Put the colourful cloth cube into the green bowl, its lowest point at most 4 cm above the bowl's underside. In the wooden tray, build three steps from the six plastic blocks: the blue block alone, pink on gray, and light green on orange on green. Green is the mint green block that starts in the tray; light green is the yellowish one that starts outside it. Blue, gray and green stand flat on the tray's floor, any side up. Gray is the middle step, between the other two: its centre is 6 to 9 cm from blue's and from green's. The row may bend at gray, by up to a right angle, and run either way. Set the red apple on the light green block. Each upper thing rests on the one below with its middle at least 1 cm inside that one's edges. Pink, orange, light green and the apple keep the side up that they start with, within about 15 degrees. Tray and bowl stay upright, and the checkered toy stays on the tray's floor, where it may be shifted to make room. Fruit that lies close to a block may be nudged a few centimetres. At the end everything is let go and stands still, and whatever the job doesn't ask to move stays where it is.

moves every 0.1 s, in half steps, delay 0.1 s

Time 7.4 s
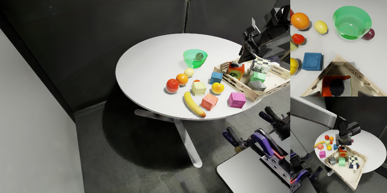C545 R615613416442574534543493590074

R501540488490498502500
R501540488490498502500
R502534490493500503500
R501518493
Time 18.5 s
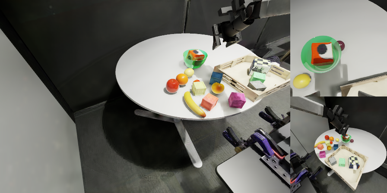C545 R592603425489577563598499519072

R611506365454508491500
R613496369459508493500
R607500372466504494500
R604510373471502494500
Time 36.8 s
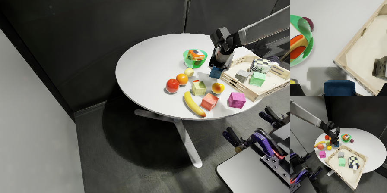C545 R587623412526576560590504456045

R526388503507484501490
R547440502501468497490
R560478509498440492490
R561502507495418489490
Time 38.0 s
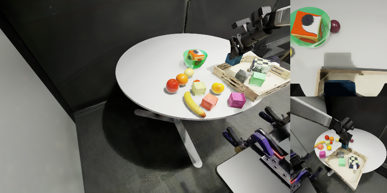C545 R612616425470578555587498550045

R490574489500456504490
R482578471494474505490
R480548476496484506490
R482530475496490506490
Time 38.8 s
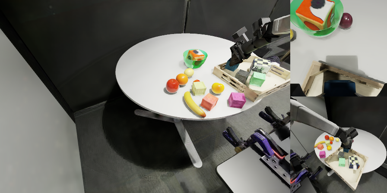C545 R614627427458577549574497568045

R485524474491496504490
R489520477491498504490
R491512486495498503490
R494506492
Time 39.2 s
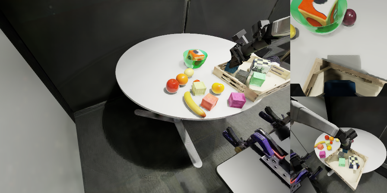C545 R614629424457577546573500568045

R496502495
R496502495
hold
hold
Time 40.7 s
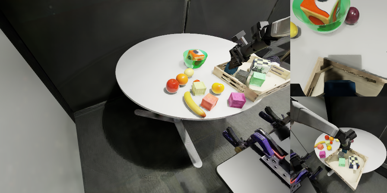C545 R613631423456578545573501569045

R496530500
R496530502
R501530502
R503524501
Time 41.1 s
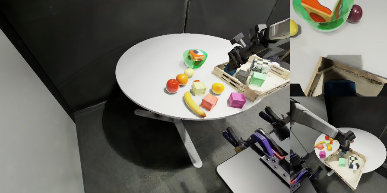C545 R612634422455578545572501570045

R504516505
R504510505
R505508506
R505508506
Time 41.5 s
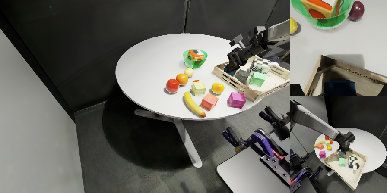C545 R611635422455578544572502570045

R504508505
R504508505
R504506503
R504504503
R503504501
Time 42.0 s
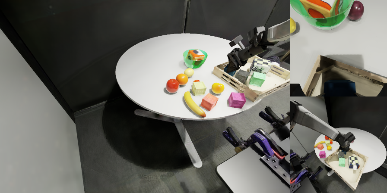C545 R612636422456578545572501570045

R503502501
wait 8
R503502501500502500524
R503502501498502501524
R502502499498500501523
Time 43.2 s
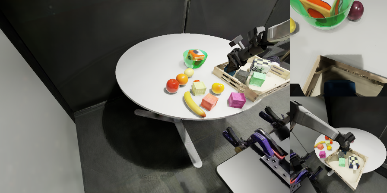C545 R612636423456578545572500570055

R497496499
R488428526516496501500
R480368551529494500500
R479336550528490498500
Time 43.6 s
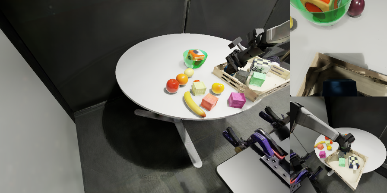C545 R612638422457579544572501569068

R481306549530486497500
R484282532531480492500
R485280510528476489500
R475328457520470486500
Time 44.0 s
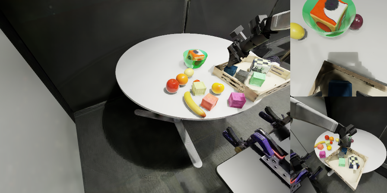C545 R610621423456580541567499574068

R467376421517466485500
R461430375512458479500
R459472344506454475500
R462496336505452473507
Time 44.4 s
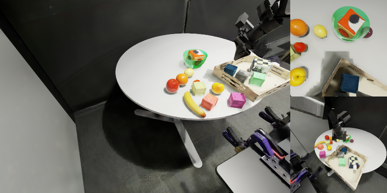C545 R605606408456582536553491584068

R468500338508454474507
R474500353509460478505
R478502364511466481500
R484508392509476487500
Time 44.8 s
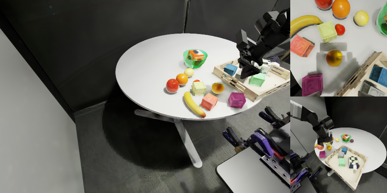C545 R600611379459588523530489595074

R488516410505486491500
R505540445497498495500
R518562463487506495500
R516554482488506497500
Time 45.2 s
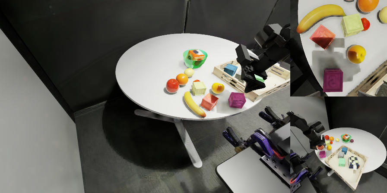C545 R598617365463591519521489597074

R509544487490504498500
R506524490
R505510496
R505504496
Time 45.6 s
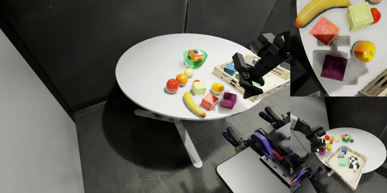C545 R599624364464592515522493597074

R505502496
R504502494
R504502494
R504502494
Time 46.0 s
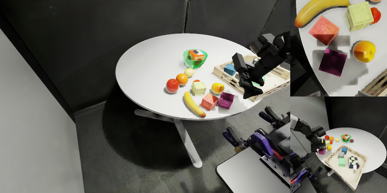C545 R599624364464592515522493597074

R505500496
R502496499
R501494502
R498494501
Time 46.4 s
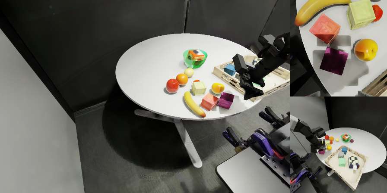C545 R600625363465592514522494597074

R498496501
R498494501
R499494503
R499494503
R482458522513500505500
R463422540523500507500
R440444533510518506500
R417482522491534504500
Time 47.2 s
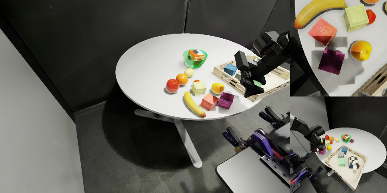C545 R598621365463591519524489596074

R410516512482546504500
R414538510479556503500
R445556495481544498500
R472566487482532495500
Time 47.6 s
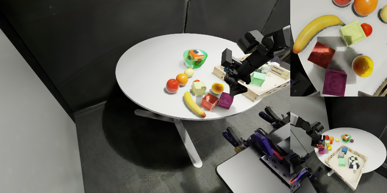C545 R585623366464591520540496591074

R500568491488522493500
R517574490488516493500
R517568485489510492500
R512558488490506494500
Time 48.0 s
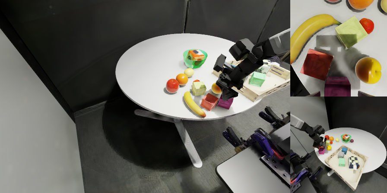C545 R583631366466591522550498587074

R508542489493504494500
R509532491493504494500
R508526489493502494500
R509524491495502494500
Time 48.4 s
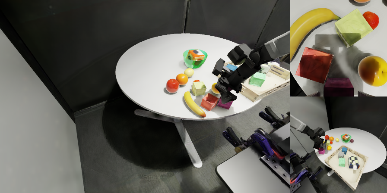C545 R583634366466592521551499586074

R509522491495502494500
R509522491493502494500
R507520492493502494500
R507520492493502494500
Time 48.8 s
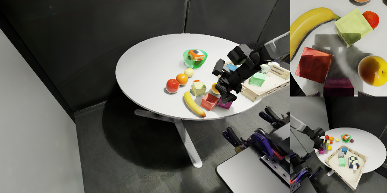C545 R583635365467592521551499586074

R506516495496502495500
R504508498
hold
hold
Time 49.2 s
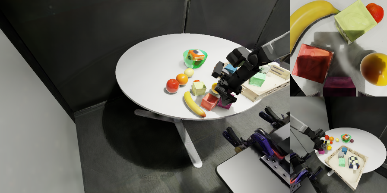C545 R584637365469593519552500586074

hold
hold
hold
R498498501500500500460
R498498501500500500460
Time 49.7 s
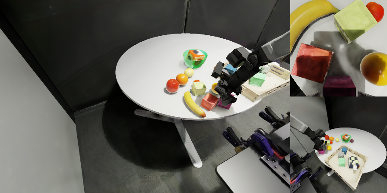C545 R584637364469593519552500585067

R498498501500500500460
R498498501500500500460
R489456528513500505460
R477412555527500509460
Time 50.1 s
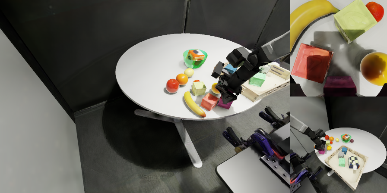C545 R584637364469593519552500585045

R481380558528502511490
R481356562530504512490
R508346574525508510490
R538352580519514507490
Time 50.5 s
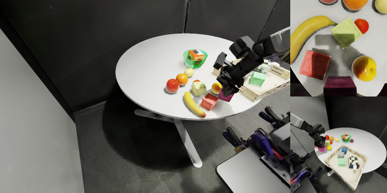C545 R583625368468592524553497585045

R577396605512518503490
R599434624507518501490
R614458634506516499490
R620472631504512498490
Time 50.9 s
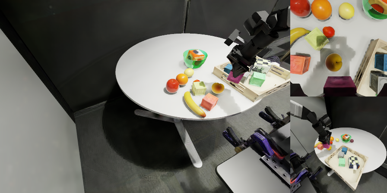C545 R597611384472591529566496575045

R612472620506508499490
R604468621512504501490
R581486597508498503490
R563508572504494503490
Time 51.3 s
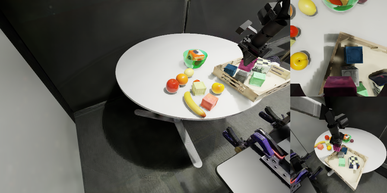C545 R618609402477592530574496568045

R531532527497490504490
R508546498493490503490
R497530493497490504490
R494520496499492503490
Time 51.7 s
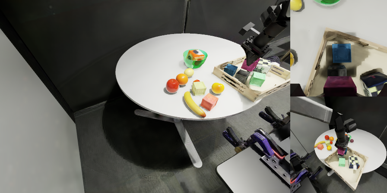C545 R624615406477593527573499568045

R494514496499494503490
R495510498499494503490
R495510498499494503490
R495510498502494504490
R495508498502494504490
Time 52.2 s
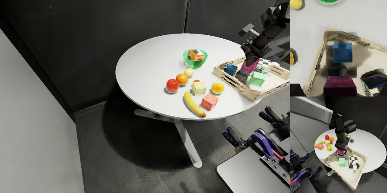C545 R624616406476593527573499568045

R496508495
hold
hold
hold
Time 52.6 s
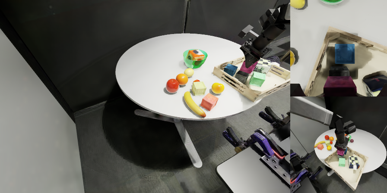C545 R623617405474593526571500570045

hold
R503496501
R503496501
R503496501
R503496501
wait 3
R499490516504500498490
R497482530508500498490
R492506521504500498490
R490532511497500499490
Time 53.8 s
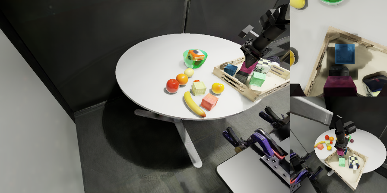C545 R623617406474593527571500570045

R491540504
R494540501
R495528498
R494522496
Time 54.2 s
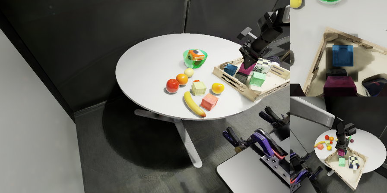C545 R624620407474593527571499570045

R494520496
R493520494
R493518494
R493518494
R493518494
R493518494
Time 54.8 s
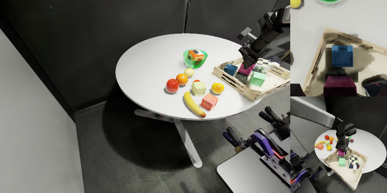C545 R624621407474593527571499570045

R496516495
R494510496
R495504498
R496500500
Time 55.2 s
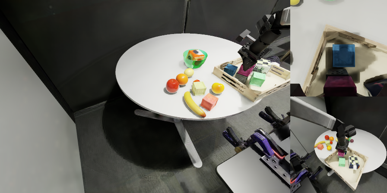C545 R623623407474593525571500570045

hold
hold
hold
hold
R500500500500500500525
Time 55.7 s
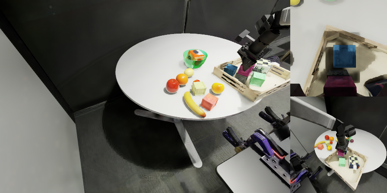C545 R623623407475593525572500570045

R500500500500500500525
R500500500500500500523
hold
R502448519513500500500
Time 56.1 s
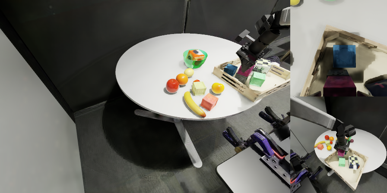C545 R623623407475593525572500570069

R505396538528500498500
R504364536528500498500
R503334534528500498500
R487318528530496497500
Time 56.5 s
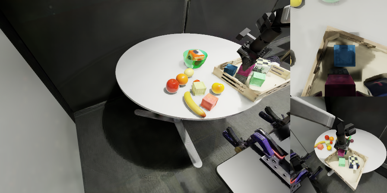C545 R623619407475593525572500570067

R468318517529494500500
R442368481522494500500
R422418453516496501500
R397464418508498503500
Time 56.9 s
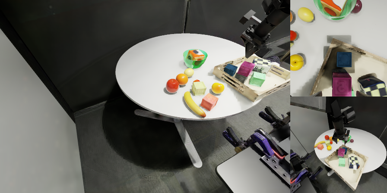C545 R617601406474591532569494572067

R380498397
R372514388501504506507
R370516385501508506507
R374512385501512506505
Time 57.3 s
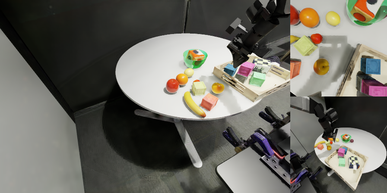C545 R595605390472591530566496575072

R377512386501516506500
R387514392498518505500
R397514400498520505500
R431538424494522501500
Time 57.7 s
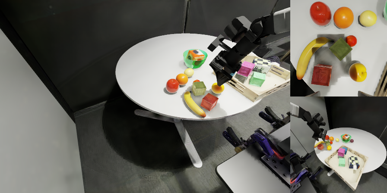C545 R573612369471592527565499576074

R458562445491522495500
R495554480494524496500
R519548502494522496500
R523526507496516497500
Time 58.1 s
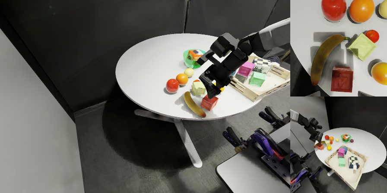C545 R565622360474593525571501571074

R513510509500510500500
R511502510503506501500
R511500508
R511498508
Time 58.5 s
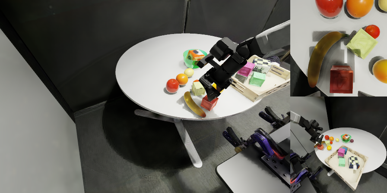C545 R566624360475593526573501568074

R511496508
R509496509
R508496507
R503496505
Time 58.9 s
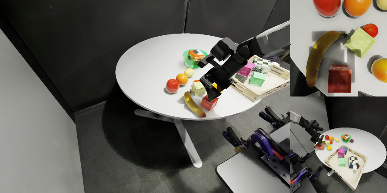C545 R567624361475593526574501567074

R502496504
R499496503
R499496503
R498496501
R498496501
R498496501
R498496501
R498496501
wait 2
R486490518504500503500
R474484534509502505500
R468492540509502505500
R464500541507502506500
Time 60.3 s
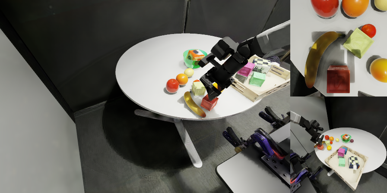C545 R566624362475593528574500567074

R482520518500502500500
R499534494493500494500
R500528491493500494500
R499522494494500496500
